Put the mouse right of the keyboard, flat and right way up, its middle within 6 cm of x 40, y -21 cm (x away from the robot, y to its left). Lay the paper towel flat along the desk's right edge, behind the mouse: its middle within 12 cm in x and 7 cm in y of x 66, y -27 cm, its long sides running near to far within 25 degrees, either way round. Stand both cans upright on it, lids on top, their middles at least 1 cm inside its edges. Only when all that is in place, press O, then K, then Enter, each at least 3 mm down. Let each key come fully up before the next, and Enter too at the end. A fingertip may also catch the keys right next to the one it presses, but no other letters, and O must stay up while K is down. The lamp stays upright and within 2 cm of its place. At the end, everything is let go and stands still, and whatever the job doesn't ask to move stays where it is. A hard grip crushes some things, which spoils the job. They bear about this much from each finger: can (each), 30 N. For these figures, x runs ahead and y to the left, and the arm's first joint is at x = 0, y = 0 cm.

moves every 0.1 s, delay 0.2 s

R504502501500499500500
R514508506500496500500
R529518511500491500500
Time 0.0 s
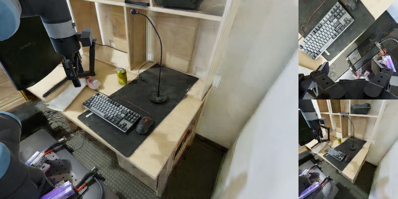C541 R439580369500600502522502402085

R547531518499485500500
R564546523499479500500
R578562526499474500500
R588576526499469500500
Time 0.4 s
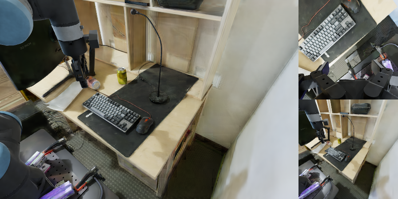C541 R447585372501600502530501405085

R592590524499467500500
R570573516499474500500
R568581512499473500500
R564587508499472500500
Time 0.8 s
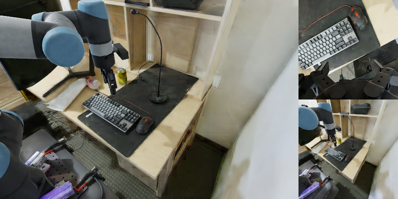C541 R468602379501600501553501415085

R563596506499471501500
R559600503499470501500
R550595500499473501500
R539583497499477501500
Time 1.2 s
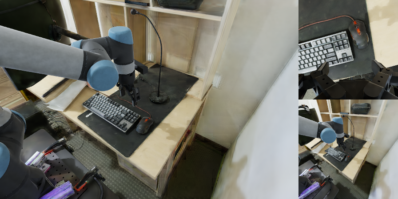C541 R484622381501600501571500430085

R526564496499483501500
R515543496499489501500
R507526496499493501500
R502515497499497501500
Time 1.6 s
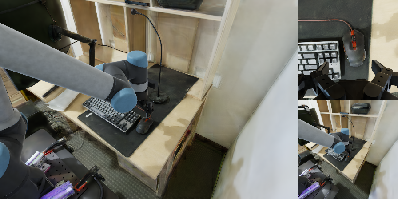C541 R494641381500600501583500444085

R500509497
R498506498
R498504498
R498503498
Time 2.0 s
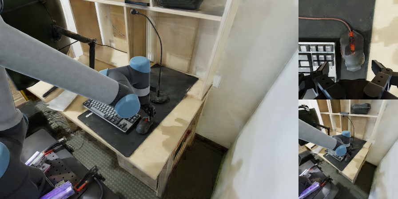C541 R494643381500600500584500446085

R498502499
hold
hold
hold
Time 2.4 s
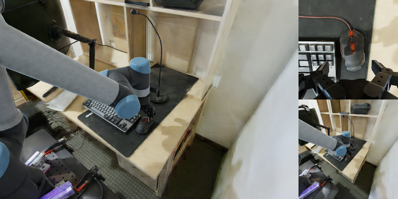C541 R494644381500600500584500446085

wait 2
R503505500500499500486
R505510500500498500486
R507514500500498499486
R508516500
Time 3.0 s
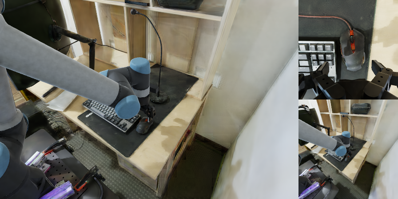C541 R494645381499600500584500446085

R509516500500498499493
R508515500
R507513500500498500500
R506512500
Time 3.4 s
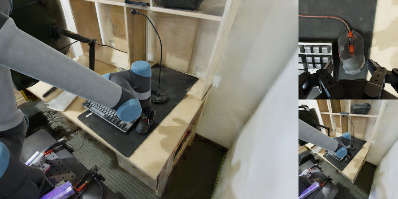C541 R496649381500600500585500447071

R505511500
R505510501
R504509501
R504508501
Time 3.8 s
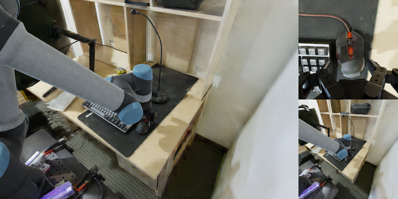C541 R496652380499600499586500448071

R503508501
R503507500
R502507500
R502506500
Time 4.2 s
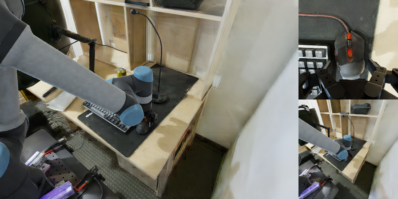C541 R497654381500600499586500449071

R501506500
R501505500
R501505500
R501505500
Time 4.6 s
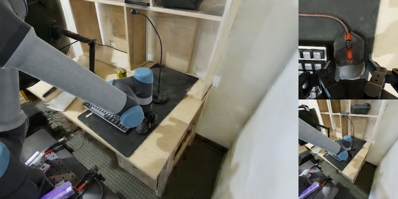C541 R497655381500600500586500449071

R501504500
R501504500
R501504500
R501504500
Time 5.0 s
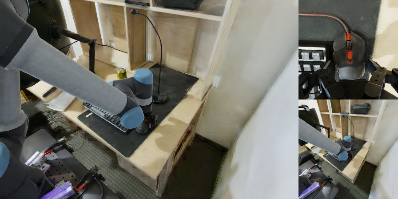C541 R497657381500600500586500449071

R501505500
R501505500
R501505500
R501504500
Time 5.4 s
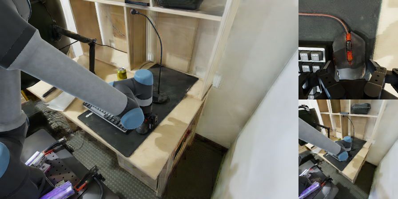C541 R497658381500600500586500449071

R501503500
hold
hold
hold
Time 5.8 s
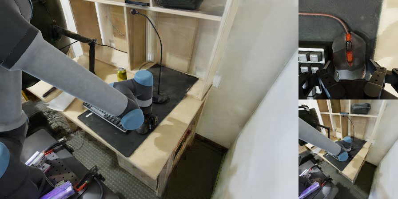C541 R497658381500600500586500449071

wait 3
R500499500500499500463
R500499500500499500463
R500499500500499500463
hold
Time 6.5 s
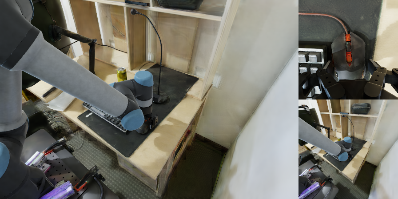C541 R497659381500600500586500449071

R500499500500500500471
R500499500500500500474
R500499500500500500475
R500499500500500500475
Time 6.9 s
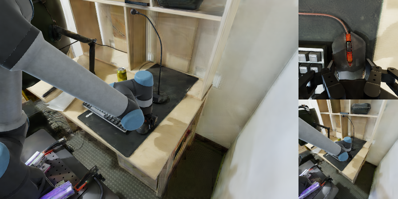C541 R497658380500600499586500449059

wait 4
R500490500
R500481500
R498477495
R496476490
R494482485
R492489482500501500490
R490496480
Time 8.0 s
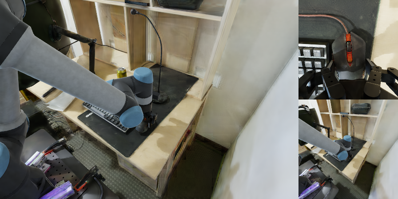C541 R497653379500600500586500449059

R489500479500502500490
R489502478
R489502478
R489502478500502500490
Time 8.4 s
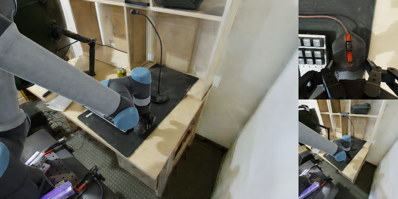C541 R494652374500600499586500448059

R491502482
R491502482
R491503482500502499490
R491503482
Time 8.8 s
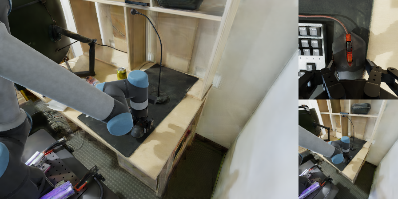C541 R492652369499600499585500447059

R491503482
R492502482
R493502483500501500490
R493502485
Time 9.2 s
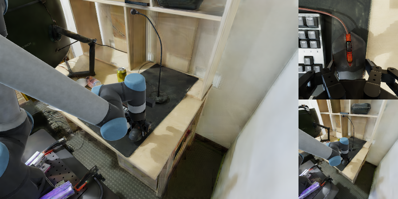C541 R489653365500600500584500446059

R494502486
R494502488
R495501489500501500490
R495501490
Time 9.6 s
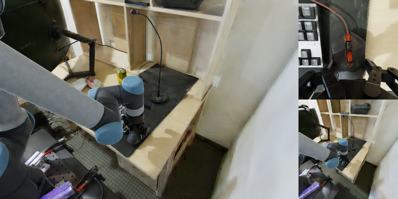C541 R488654361500600500584500446059

R496501492
R497503494
R498504495
R498505496
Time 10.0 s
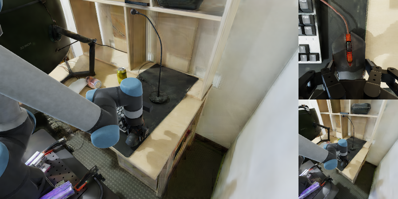C541 R487654359500600500584500445059

R499506497
R499506497
R499506498
R498506498
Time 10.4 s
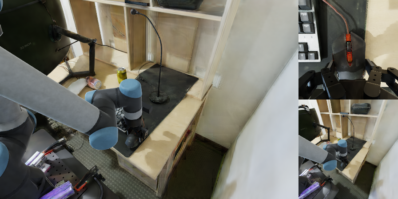C541 R486654358500600500584500445059

R498506498
R498506498
R498507498
R498507498
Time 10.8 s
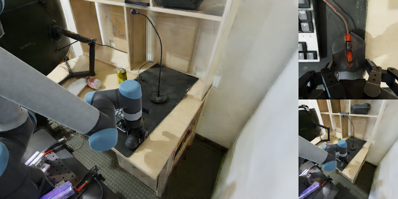C541 R486655358500600500584500445059

R498507498
R499506498
R499506498
R499506498
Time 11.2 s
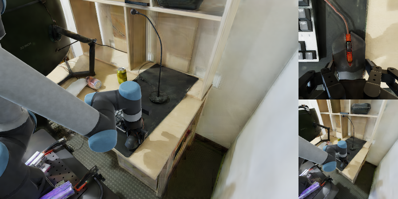C541 R486656358500600500584500445059

R498506498
R498506499
R498505499
R499504499
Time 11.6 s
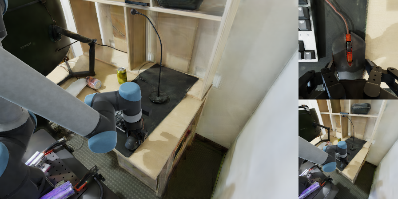C541 R486657357500600500584500445059

R499503499
R499503500
R499502500
hold
hold
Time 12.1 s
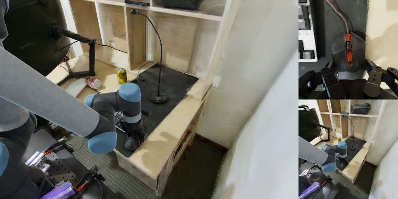C541 R486658357500600500584500445059

hold
hold
R500500500500500500519
R500500500500500500519
R500500500500500500519
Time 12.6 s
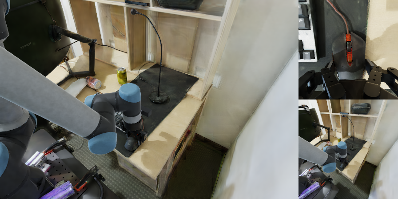C541 R486658357500600500584500445059

R500500500500500500519
R500500500500500500518
R500500500500500500505
hold
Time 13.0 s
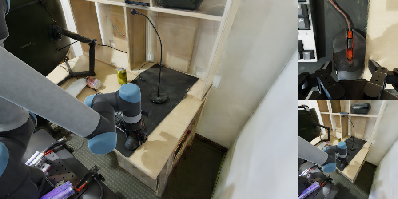C541 R486658357500600500584500445078

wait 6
R500495500
R500491500
R498480501501502500500
R497469503501503499500
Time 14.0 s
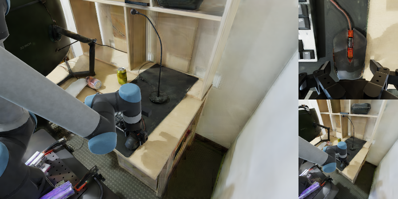C541 R485658357500600500584500445078

R488461508502508499500
R480456512503513499500
R470456518504519499500
R461457522505524499500
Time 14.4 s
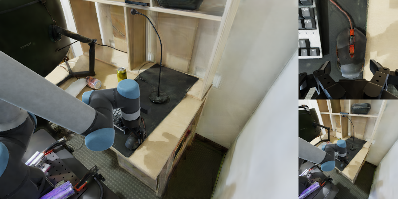C541 R483651358500600500581501442078

R455458524506527499500
R452459526507528500500
R450460526507529500500
R449460527507529500500
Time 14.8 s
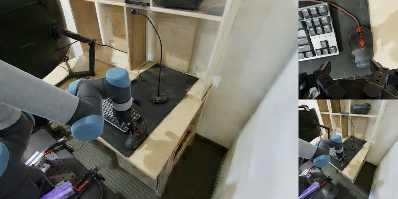C541 R474641363501600505568503427078

R451462526507529500500
R452463525506528500500
R460469520505523500500
R468475516504518500500
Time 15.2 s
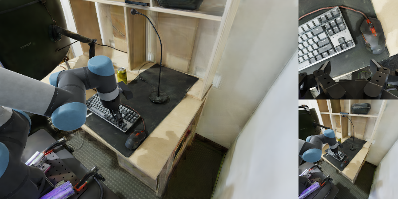C541 R462632369503599510548507413078

R478483511503512500500
R487490507502507500500
R493494504501504500500
R496497502
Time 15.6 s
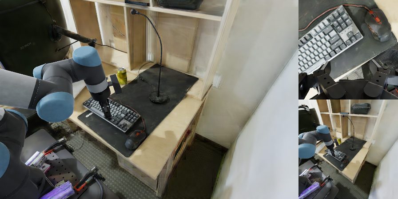C541 R455626373504599512535510407078

R498498501
R499499500
R499499500
hold
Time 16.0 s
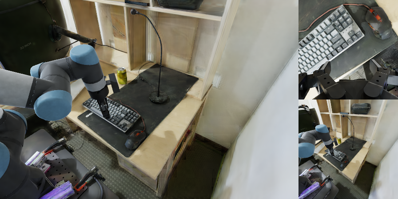C541 R455626374504599513533510406078

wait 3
R500501501
R498503505500501499500
R496507511500502498500
R493511519500503496500
R489516527500505495500
R484520535501506494500
